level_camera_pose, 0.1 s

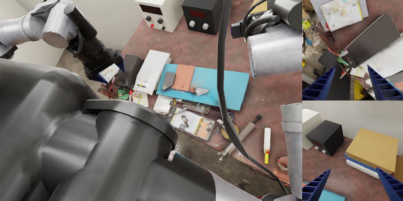R 134 481 411, 7 57 82, 100 -2 -7, 103. L -364 601 405, 0 100 0, 90 0 43, 74. Camera 705, -31 86 40, 94 34 0
R534620353507557582600498493103 L409650351500600500590500543074

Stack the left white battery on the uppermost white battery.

L413650346500600500593500536073
